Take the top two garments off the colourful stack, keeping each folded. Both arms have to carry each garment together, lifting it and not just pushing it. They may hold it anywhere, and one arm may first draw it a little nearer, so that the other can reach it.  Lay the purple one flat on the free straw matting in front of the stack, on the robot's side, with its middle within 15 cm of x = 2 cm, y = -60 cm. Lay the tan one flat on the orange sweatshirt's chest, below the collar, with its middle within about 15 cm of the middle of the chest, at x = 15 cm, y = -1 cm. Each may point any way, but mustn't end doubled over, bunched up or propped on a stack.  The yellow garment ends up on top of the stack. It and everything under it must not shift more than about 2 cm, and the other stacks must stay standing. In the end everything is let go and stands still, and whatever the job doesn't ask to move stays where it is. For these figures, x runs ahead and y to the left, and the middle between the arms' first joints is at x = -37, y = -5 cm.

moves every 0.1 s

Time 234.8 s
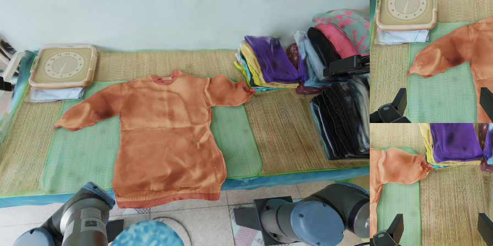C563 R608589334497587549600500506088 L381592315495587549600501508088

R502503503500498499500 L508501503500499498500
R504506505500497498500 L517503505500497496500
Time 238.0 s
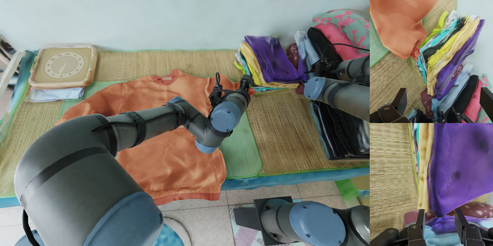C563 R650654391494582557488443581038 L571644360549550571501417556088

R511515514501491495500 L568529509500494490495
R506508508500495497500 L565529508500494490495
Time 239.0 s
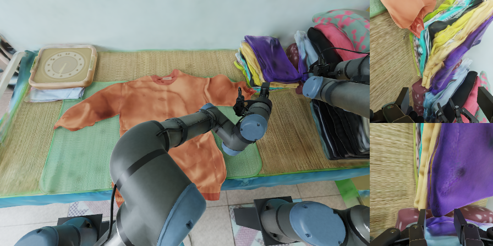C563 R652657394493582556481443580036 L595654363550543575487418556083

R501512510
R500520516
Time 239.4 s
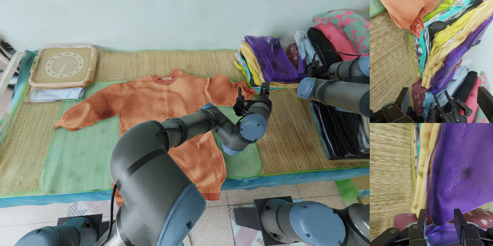C563 R652665399493582556480444580036 L595654363550543575487418556083

R498519516
R498513510
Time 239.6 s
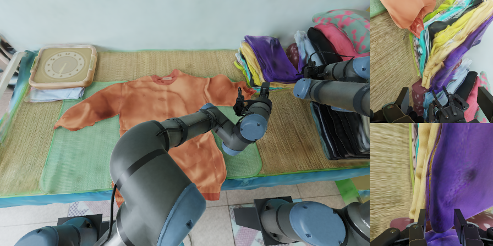C563 R652668401493582556480444580036 L595654363550543575487418556083

R499508507
R499504504500500500484
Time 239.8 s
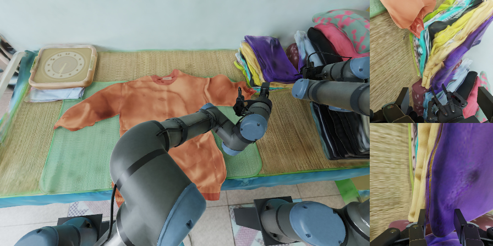C563 R652670402493582556480444580036 L595654364550543575487418556083

R499502503500500500484
R500501502500500500464
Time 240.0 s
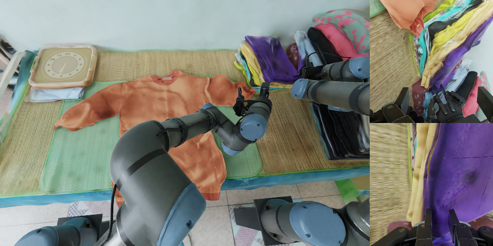C563 R652670403493582556480444580021 L595654364550543575487418556083

R500500501500500500478
R500500501501500500480
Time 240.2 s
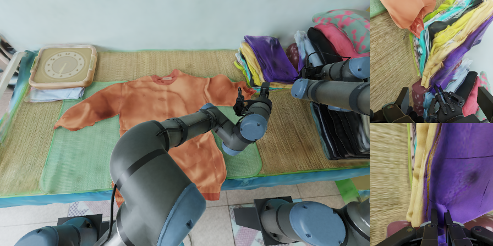C563 R652670403493582556480443580009 L595654364550543575487418556083

R499500501500500500491
R499500500500500500491
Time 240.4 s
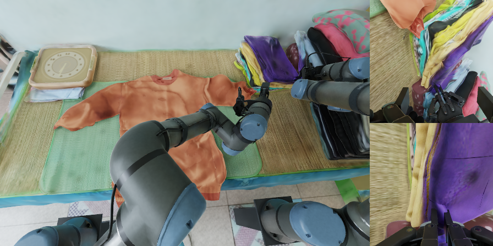C563 R652670403494582557480443580009 L595654364550543575487418556083

R500500500500500500491
hold
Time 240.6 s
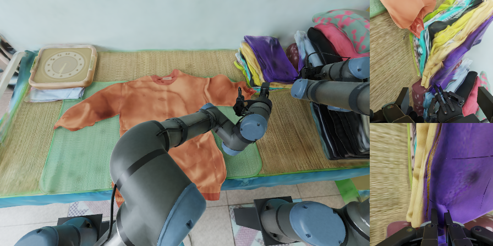C563 R652670403494582556480443580009 L595654364550543575487418556083

R500496500499499500491
R499493498
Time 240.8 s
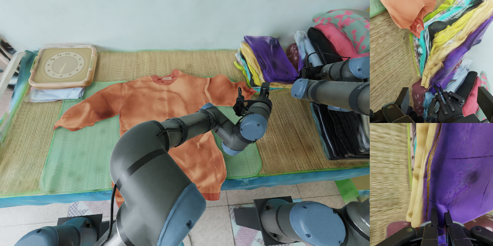C563 R652670403493583556480444580009 L595654364550543575487418556083

R499485494496499501491
R498480490495499501491
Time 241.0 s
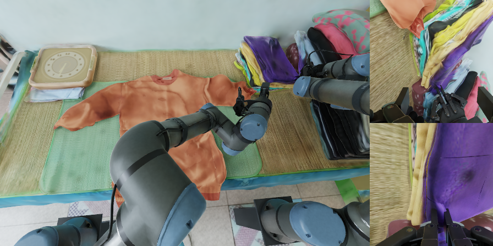C563 R651667402492584554480446582009 L595654364550543575487418556083

R496479483494499501491
R494480479494499500491
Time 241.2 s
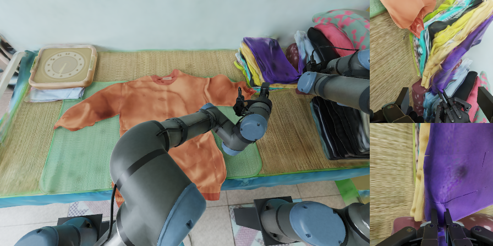C563 R651663398492586550480449584009 L595654364550543575487418556083

R490481469493498500492
R488481463492498501491
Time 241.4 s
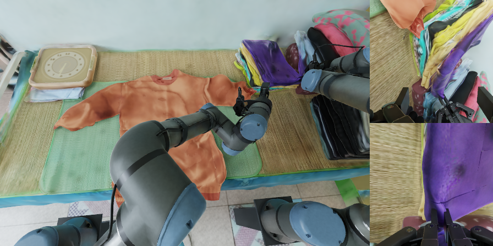C563 R649661395491588547479452585009 L595654364550543575487418556083

R488485465494498501491
R490489471495499501491
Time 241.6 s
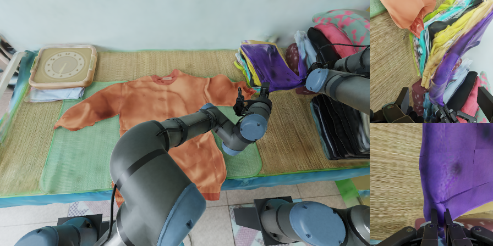C563 R647657386490590542478457588009 L595654364550543575487418556083

R494495484
R498497493
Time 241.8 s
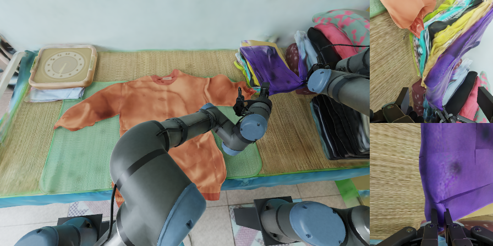C563 R646656383489591540478458588009 L595654364550543575487418556083

hold
hold
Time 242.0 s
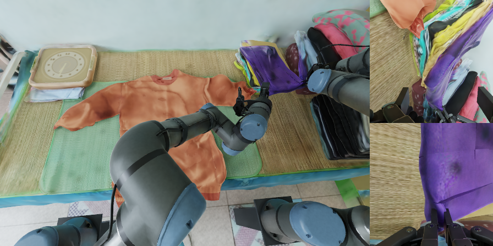C563 R646656383490591540478458588009 L595654364550543575487418556083

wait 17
L507505508500499500500
L515510517500497500500
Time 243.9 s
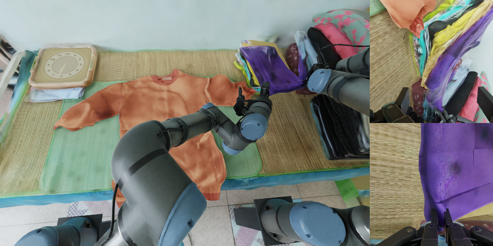C563 R646656383490591540478458588009 L596655365549543576486418556083

L525517531500495500500
L530519537500495500500
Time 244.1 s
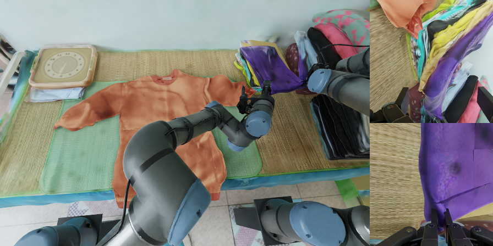C563 R646656383490591540478458588009 L601658371547543577485418555083

L529520538
L524518535
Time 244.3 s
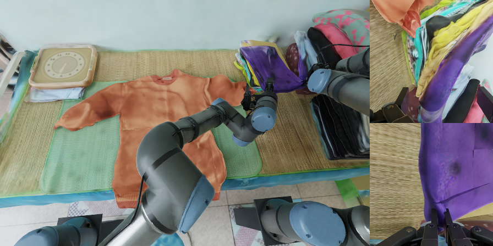C563 R646656383490591540478458588009 L606660377546543578484418555083

L515513527
L511509520
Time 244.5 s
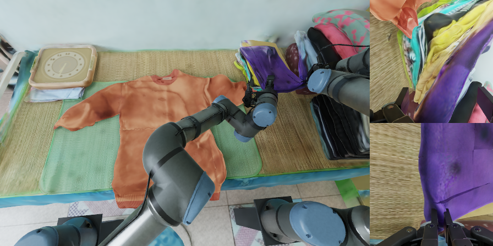C563 R646656383490591540478458588009 L609663383545543578484418555083

L505503509500500500468
L502499504500500500468
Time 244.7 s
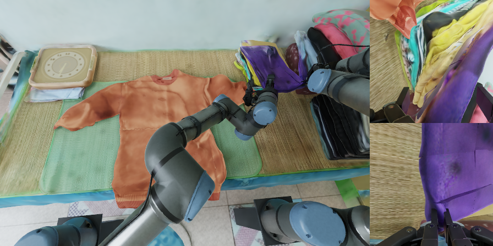C563 R646656383490591540478458588009 L610664385545543578484418555072

L500497501500500500460
L500496501500500500462
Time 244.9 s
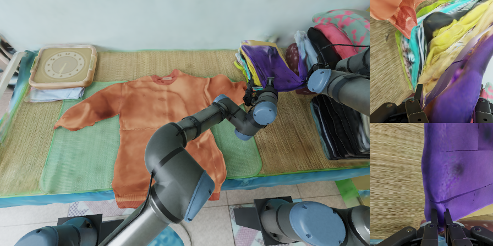C563 R646656383490591540478458588009 L610664385545543578484418555045

L500495502500500500460
L500497502500500500460
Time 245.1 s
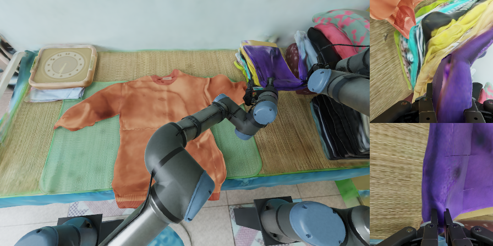C563 R646656383490591540478458588009 L610664385545543578484418555023

L501497501500500500475
L501497500500500500481
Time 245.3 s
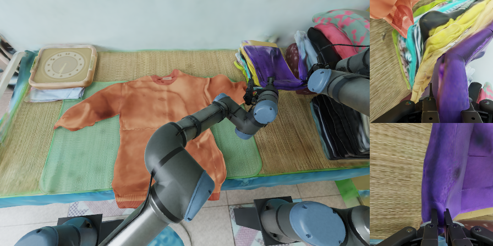C563 R646656383490591540478458588009 L610663386545543578484418555019

L500500500500500500482
L500500499500500500482
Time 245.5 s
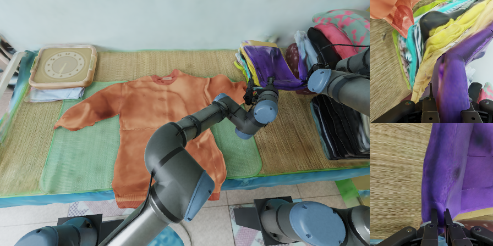C563 R646656383490591540478458588009 L610663386545543578484418555019

hold
hold
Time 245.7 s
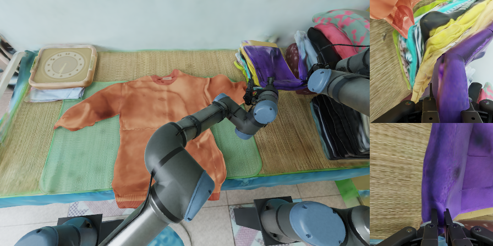C563 R646656383490591540478458588009 L610663386545543578484418555019

hold
hold
R500493500 L500491500
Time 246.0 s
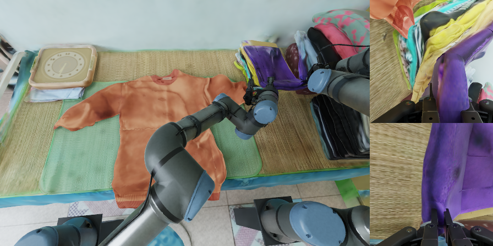C563 R646656383490591540478458588009 L610663386545543578484418555019

R499485500 L499483500
R498465500 L498464499
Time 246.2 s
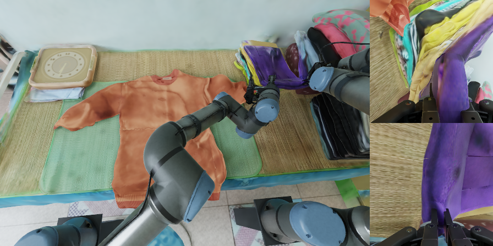C563 R646653383490591540478459588009 L610659385545543578484418555019

R497451500 L497452499
R497442499 L497442498
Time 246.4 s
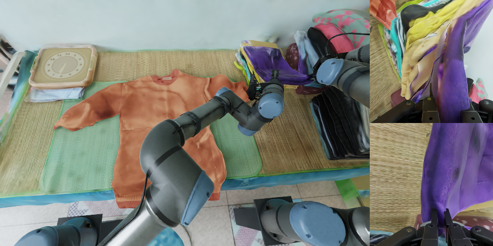C563 R645643383489591540478459588009 L610650385545543578484418555018

R497444497 L497444497
R498446495 L498445495
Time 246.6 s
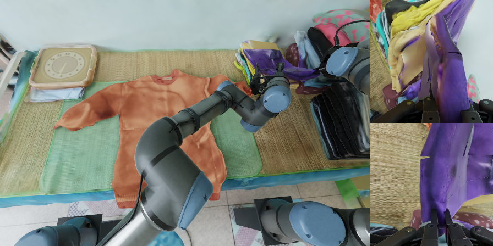C563 R644633382489591540478459588009 L609640385545544578484418555018

R499447493501501500492 L500447494500501500490
R501447487501503499492 L501445490500503500490
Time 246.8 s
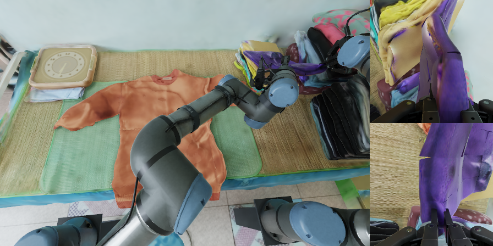C563 R644624380490591540478458588009 L609631383546544577484418555018

R502446482500505499492 L502444486500505500490
R502449475500506500492 L502448481500506499490
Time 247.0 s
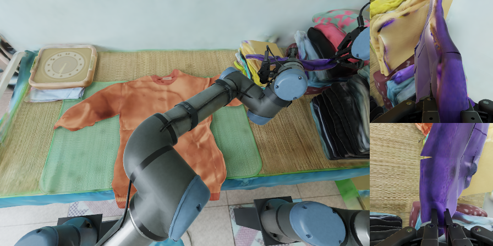C563 R644614377491591541481458589009 L609620381548544576486418556018

R503453472500507500492 L503454478500506500490
R503467468501507500492 L504466476500507500490
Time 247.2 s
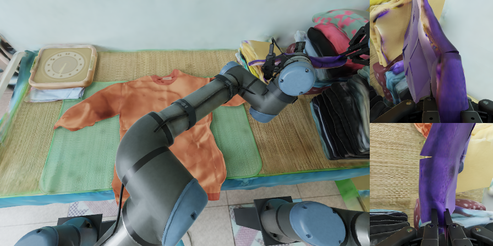C563 R645606371493591541485458590009 L610613376551544574488418557018

R504476468500507500492 L504475474501507500490
R504492461500507500492 L505491469501508499490
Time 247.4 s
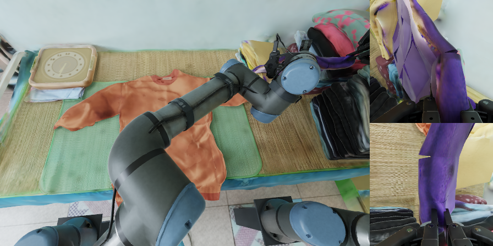C563 R645603367494591542488458590009 L610610373554544572490418557018

R506499455500508500492 L507497463501508499490
R506506454500507500492 L508504462500507500490
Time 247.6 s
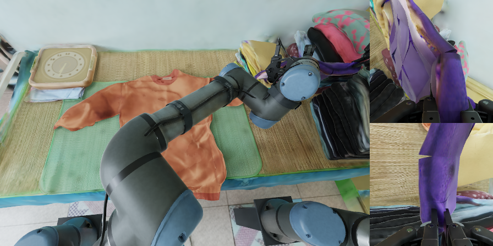C563 R646602356497591542493458591009 L612610365558543569493418557017

R506507458500506500492 L508505464500505500490
R504523470500503500492 L505520473
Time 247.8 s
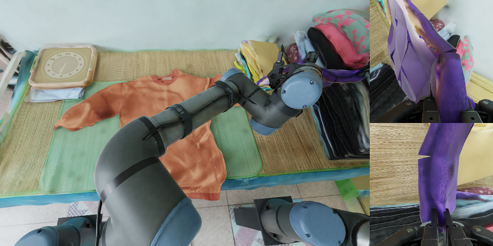C563 R647603351498591542496458591009 L613611360560544567495418557017

R503536479 L503534480
R502554488 L501553487
